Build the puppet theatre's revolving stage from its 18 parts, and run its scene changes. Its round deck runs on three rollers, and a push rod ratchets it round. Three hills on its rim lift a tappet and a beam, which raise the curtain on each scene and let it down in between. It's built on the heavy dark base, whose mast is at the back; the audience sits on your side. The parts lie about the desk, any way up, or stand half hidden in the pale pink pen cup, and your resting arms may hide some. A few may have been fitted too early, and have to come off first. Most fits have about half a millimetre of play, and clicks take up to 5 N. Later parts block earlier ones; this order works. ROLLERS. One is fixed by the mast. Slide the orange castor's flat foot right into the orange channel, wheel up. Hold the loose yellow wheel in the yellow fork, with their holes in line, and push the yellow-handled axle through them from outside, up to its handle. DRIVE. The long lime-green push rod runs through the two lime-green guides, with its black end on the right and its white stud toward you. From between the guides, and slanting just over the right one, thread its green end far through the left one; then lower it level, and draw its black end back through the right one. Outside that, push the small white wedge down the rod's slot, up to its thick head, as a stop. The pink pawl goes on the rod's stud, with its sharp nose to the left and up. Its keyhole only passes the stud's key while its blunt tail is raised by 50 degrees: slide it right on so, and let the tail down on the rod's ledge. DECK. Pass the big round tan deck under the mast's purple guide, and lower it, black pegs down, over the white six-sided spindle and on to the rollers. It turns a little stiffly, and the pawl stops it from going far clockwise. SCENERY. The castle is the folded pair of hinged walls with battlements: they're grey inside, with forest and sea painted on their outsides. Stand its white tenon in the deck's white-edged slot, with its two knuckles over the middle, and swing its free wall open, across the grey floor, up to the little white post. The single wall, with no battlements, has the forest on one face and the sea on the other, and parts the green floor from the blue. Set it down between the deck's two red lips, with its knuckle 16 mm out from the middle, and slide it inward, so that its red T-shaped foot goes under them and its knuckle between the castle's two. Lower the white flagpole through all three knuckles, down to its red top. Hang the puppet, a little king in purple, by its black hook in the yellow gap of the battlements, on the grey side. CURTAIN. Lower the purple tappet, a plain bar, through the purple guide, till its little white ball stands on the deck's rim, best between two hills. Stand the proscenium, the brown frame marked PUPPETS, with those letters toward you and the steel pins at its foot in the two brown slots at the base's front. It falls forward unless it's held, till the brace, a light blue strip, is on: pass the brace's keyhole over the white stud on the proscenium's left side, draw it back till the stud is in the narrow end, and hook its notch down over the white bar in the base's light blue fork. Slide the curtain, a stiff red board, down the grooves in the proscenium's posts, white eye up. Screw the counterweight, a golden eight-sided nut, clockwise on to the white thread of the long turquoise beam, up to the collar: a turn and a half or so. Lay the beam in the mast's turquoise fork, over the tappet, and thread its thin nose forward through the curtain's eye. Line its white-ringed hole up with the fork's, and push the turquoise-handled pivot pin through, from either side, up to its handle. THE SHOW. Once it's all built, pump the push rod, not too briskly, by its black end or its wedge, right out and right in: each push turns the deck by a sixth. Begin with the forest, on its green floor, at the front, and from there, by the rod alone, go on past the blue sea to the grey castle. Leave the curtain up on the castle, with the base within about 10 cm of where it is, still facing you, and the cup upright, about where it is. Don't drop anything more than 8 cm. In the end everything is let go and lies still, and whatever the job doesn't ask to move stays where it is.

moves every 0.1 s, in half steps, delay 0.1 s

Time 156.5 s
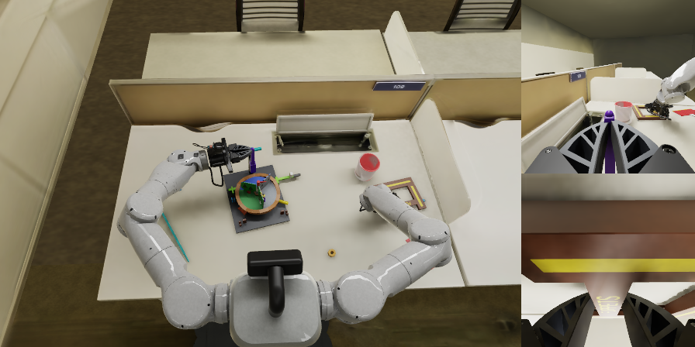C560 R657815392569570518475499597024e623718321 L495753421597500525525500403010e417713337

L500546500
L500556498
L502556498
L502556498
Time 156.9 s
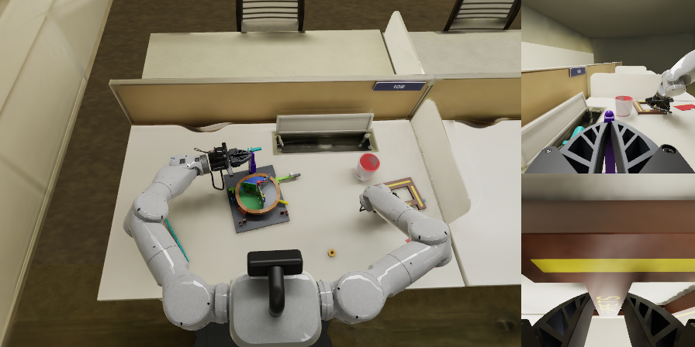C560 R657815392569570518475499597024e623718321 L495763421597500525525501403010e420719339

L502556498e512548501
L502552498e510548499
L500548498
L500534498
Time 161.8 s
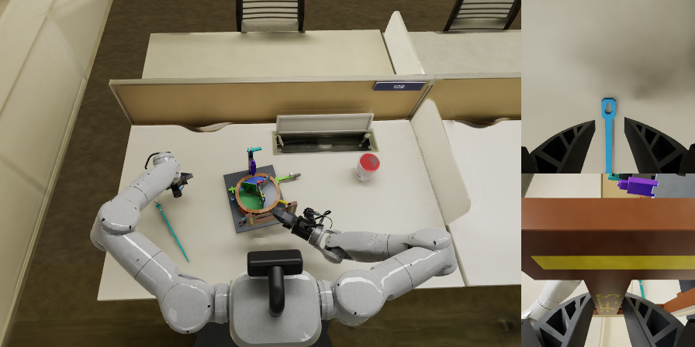C560 R510773364414494551499600509024e625722317 L414806409491597525406500467039e406701326

R487502495
hold
hold
R498496500
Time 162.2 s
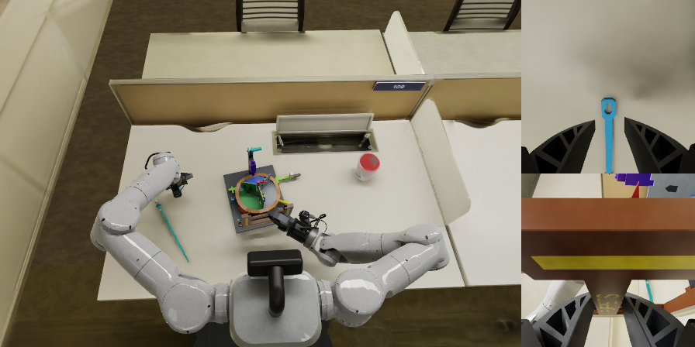C560 R508773363414493550497600509024e623725320 L414806409491597525406500467039e406702326

R498496500
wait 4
L498518504500500500494
L499534510502500500494
L501546508500502500491
L501546506500502500494
L501538506
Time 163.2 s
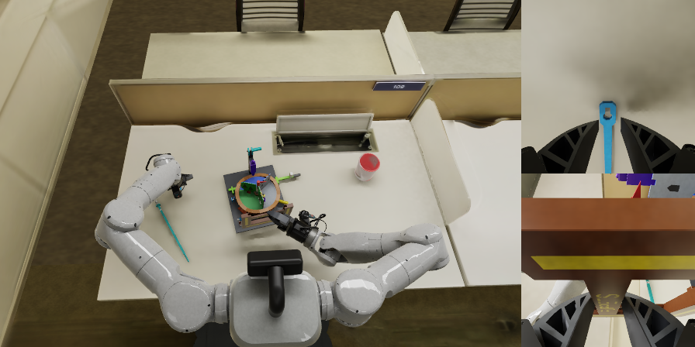C560 R508773363414493550497600509024e623725320 L413813411491596526406500467030e407705328

L502528504
L504514504
L504506502
L506504501500502500471
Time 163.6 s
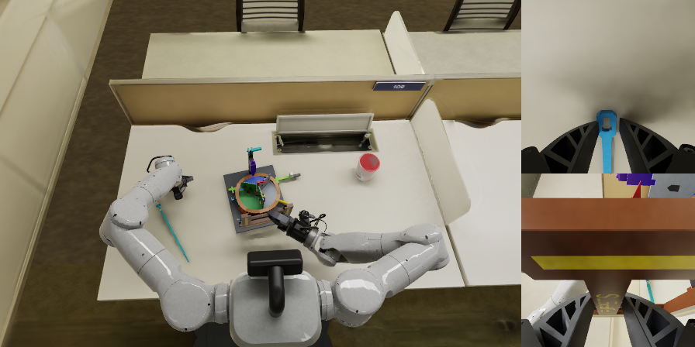C560 R508773363414493550497600509024e623725320 L412816412491596526406500467029e409707330

L506504499500502500471
L504504500500500500483
L504504500500500500483
L504504498498500500483
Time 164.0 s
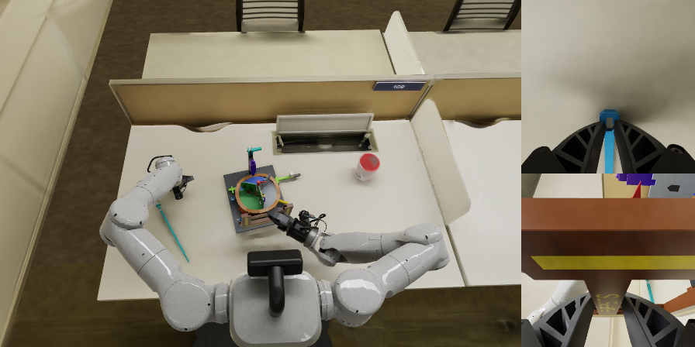C560 R508773363414493550497600509024e623725320 L413816412491596526406500467018e409707330

L502504498
L502504498
L502502498
L502502496
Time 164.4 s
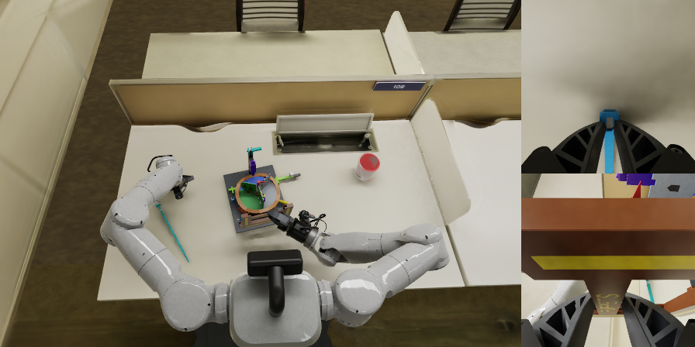C560 R508773363414493550497600509024e623725320 L413816412491596526406500467018e409706330

L502504496
L502502496
L502502496
L502502498
L502502498
L502502496
L502502496
L502502498
L502502498
L502486496
L502468496
L515442490503496486490
L532424481503492472490
L553424463504486453490
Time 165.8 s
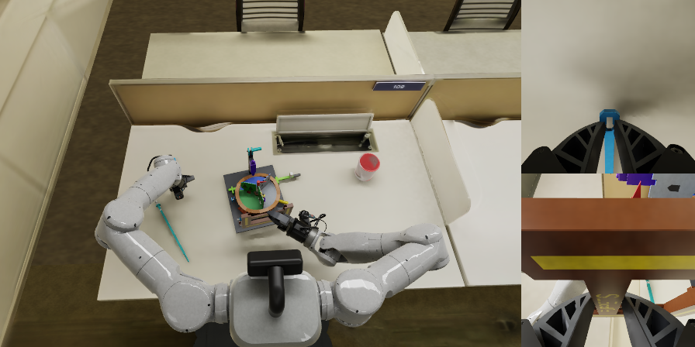C560 R508773363414493550497600509024e623725320 L418809407501597523407509465018e404704324

L570428453505482443490
L575438443504480437490e438524399
R498500500 L579444440506482433490e446538397
R501506506 L578458434503482431490
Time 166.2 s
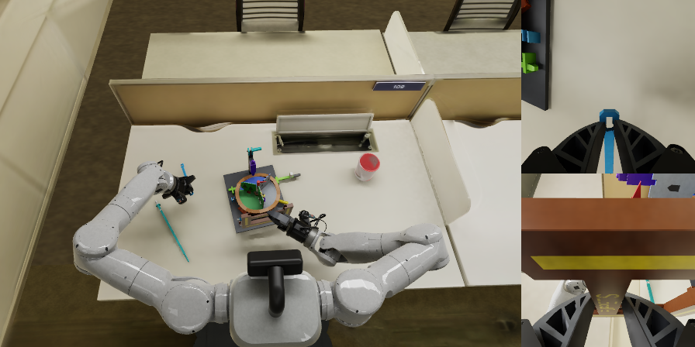C560 R508773363414493550497600509024e622725321 L435796395541587527425549456018e394706307

R503512512498498502490 L580464432501482432490
R506518516 L582466432501482432490
R506520516498498502490 L580470430500482434490
R505520514498498504490 L581476426496482434490
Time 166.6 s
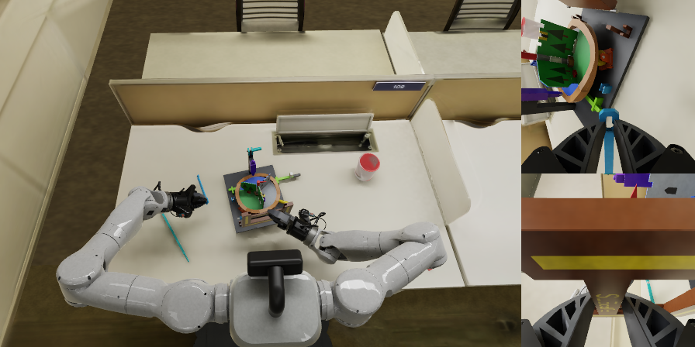C560 R508775366413492549495600508024e621726322 L454788381575556535464579449018e389712291

R505520514498498502490 L581476426494484434490
R503512508 L572484435491484445490
R502506504 L563488444488486455490
R500504502 L546490457491490469490
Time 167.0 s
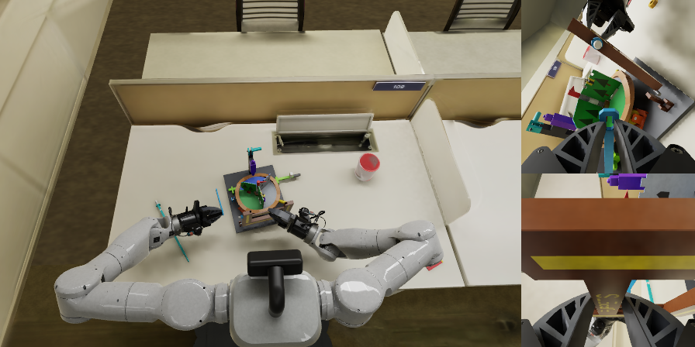C560 R509777367413491548494600507024e620727324 L470783368587523543506582443018e388715285

L531494471494492478490
L513496489497496490490
R502504500 L502502496
hold
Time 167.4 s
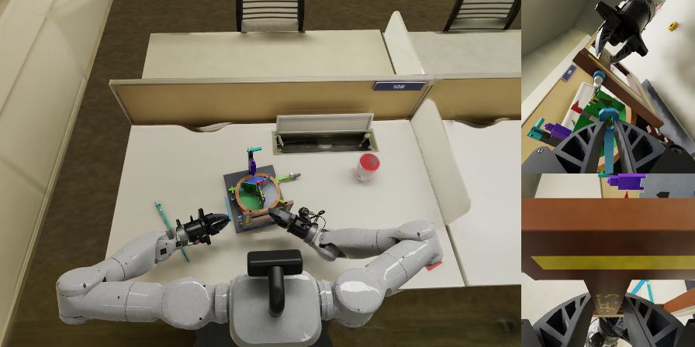C560 R509777368413491548494600507024e620727324 L474782364588516544515579441018e388716284

L496498504
L498498504
L498498504
L498498504
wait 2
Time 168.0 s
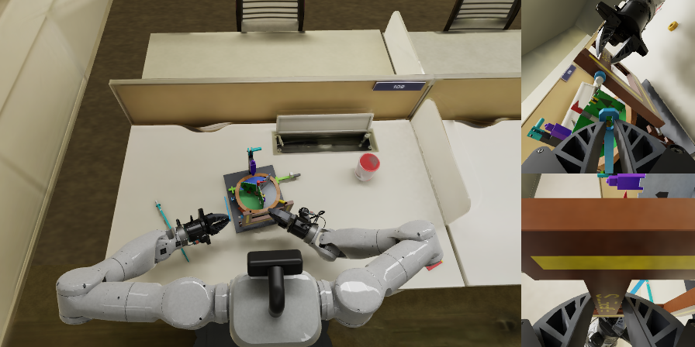C560 R509777368413491548494600507024e620727324 L474782364588516545515580441018e388716284

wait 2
R499506506
R497512512
R493508509
R490502501
R492502501
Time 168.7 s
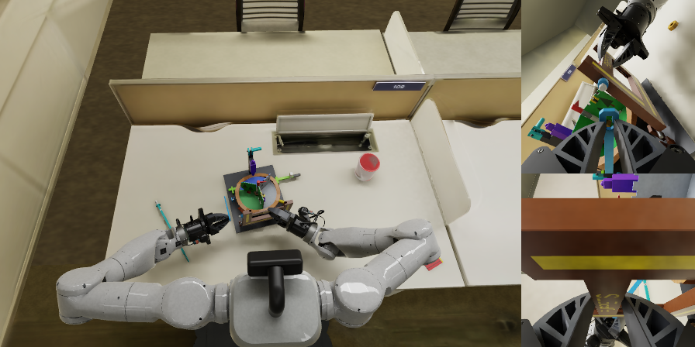C560 R508779369413492548494600507024e619728325 L474782364588516545515580441018e388716284

R496504502500502502490
R498506504
R498508502502504500490
R500504502
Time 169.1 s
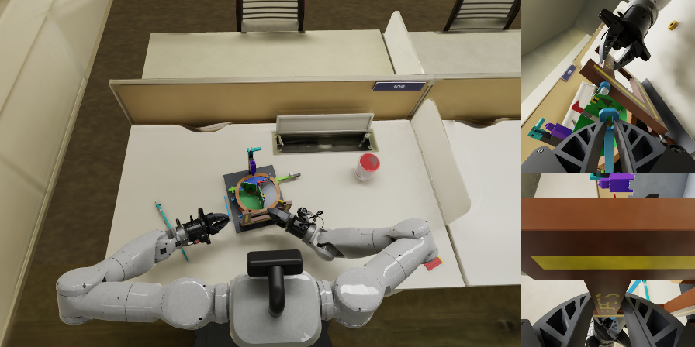C560 R508781370414491550494600507024e618729326 L474782364588516545515580441018e388716284

R502500502
R504500502
R506500501
R502504504
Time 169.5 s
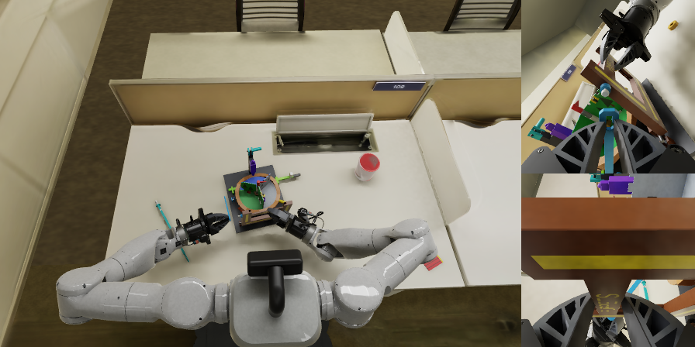C560 R508781369414491550493600507024e618729326 L474782364588516545515580441018e388716284

R500506504500500496490
R498508504499500494490
R496506502499500494490
R496508502
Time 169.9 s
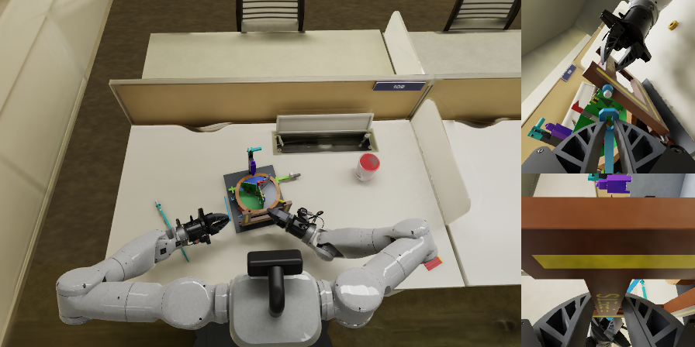C560 R508782370413493549495600507024e618729326 L474782364588516545515580441018e388716284

R496508502499502494490
R496506504497500494490
R498504504
R498504504496500498490
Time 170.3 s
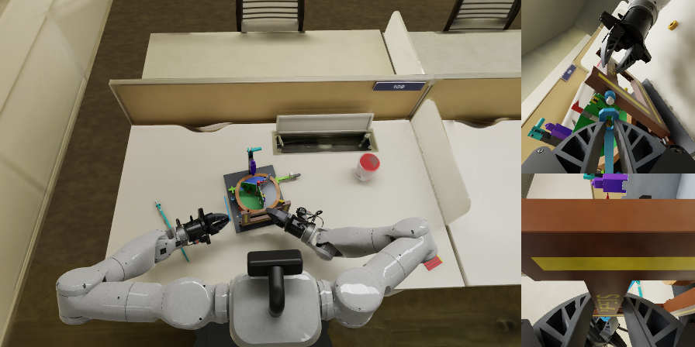C560 R507782370413495549498600506024e618729327 L474782364588516545515580441018e388716284

R499504506
R497504506496500496490
R497502506496500496490
R497500506496502498490
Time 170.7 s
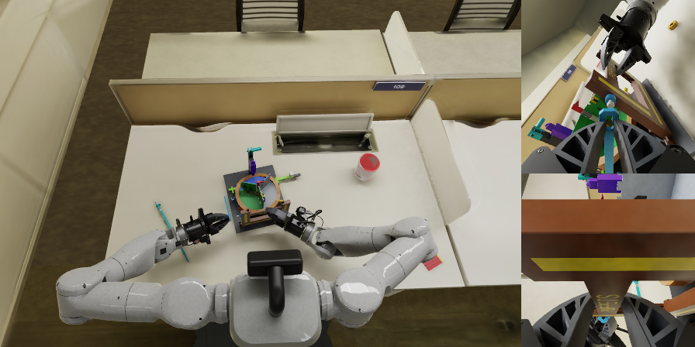C560 R507783371413498549499600502024e618728327 L474782364588516545515580441018e388716284

R498500504496502498490
hold
hold
hold
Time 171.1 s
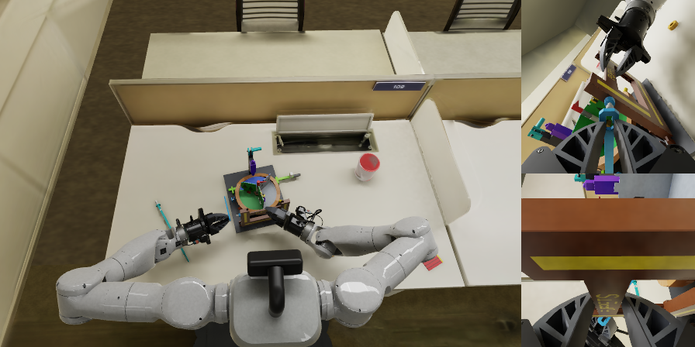C560 R506783371413499550500600501024e618728327 L474782364588516545515580441017e388716285

hold
L510502503
R500498502498500500490 L521502508502498498490
L531500505
L532504501
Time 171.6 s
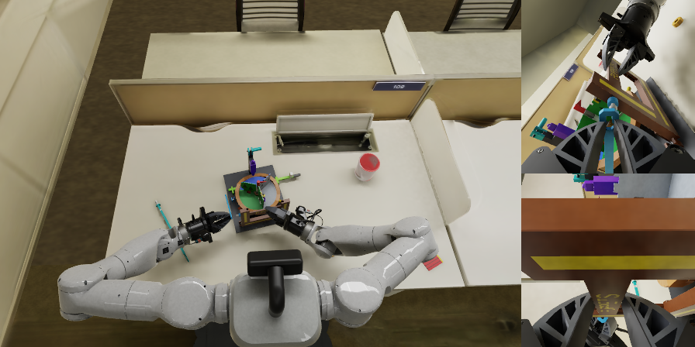C560 R506783372413500550500600500024e618727327 L477782366587516546516580443017e388716287

L520502500
L510502497
L504502498
hold
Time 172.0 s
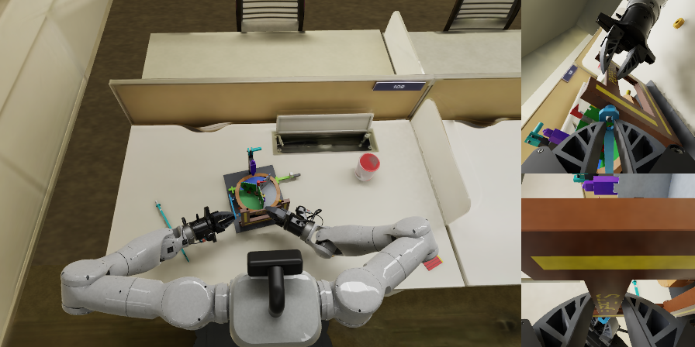C560 R506783372413500550500600500024e618727327 L479782366588515546516580442017e388716290

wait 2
L504500498
L506498499500502502490
L510498501
L511496505
L512498503
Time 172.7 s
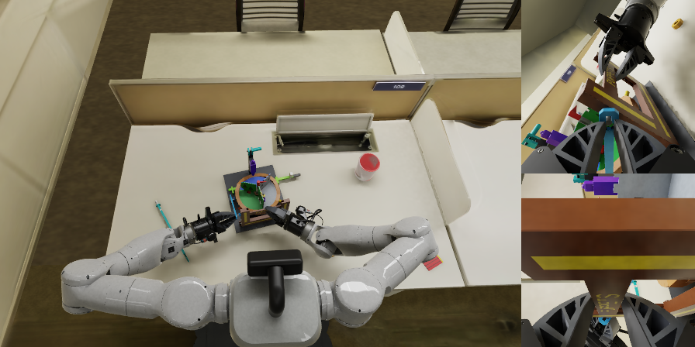C560 R506783372413500550500600500024e618727327 L481782366588516545515580442017e388716290

L510498503
L506498501
hold
hold
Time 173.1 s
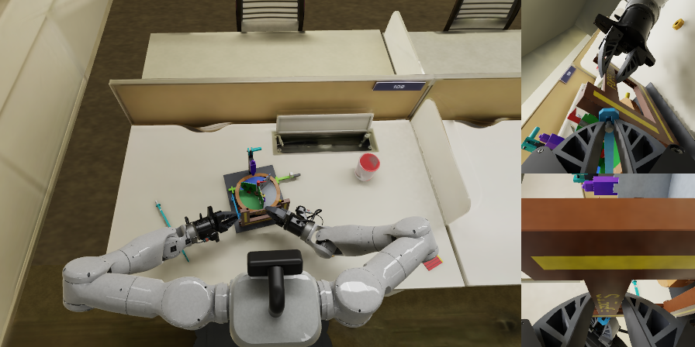C560 R506783372413500550500600500024e618727327 L482782366588516545515580442017e389716292

hold
L501504506
L499508510
L499508510500500498490
L499508510
L499506506498500498490
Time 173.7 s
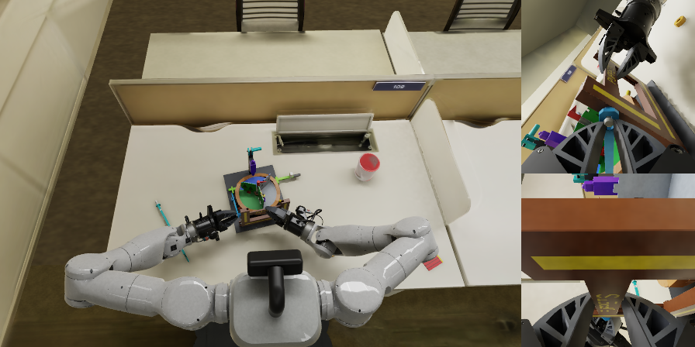C560 R507783372413500550500600500024e618727327 L481784368588515545516580442017e389716294

L500502502496500498490
L500502502494500499490
L500502500494500501490
L500502500494500501490
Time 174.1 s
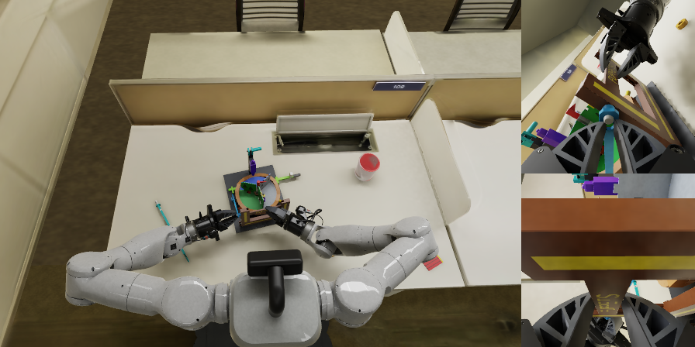C560 R507783372413500550500600500024e618727327 L482784368588516545517577439018e389716295

L500502502494500499490
L500502500494500499490
L500502500494500501490
L498502502492500501490
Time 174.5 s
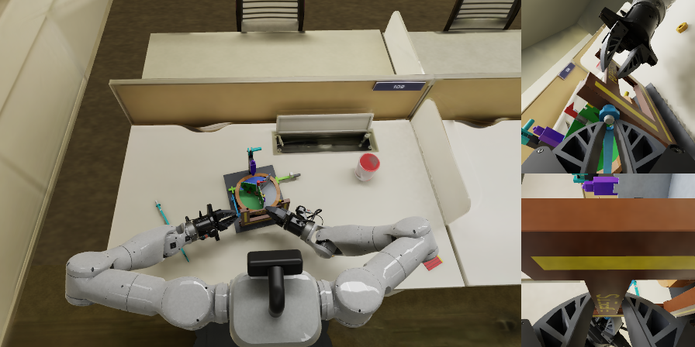C560 R507783372413500550500600500024e618727327 L482784368588517544518575436018e389716295

L498504502492500499490
L500502500494500499490
L500502498494500499490
hold
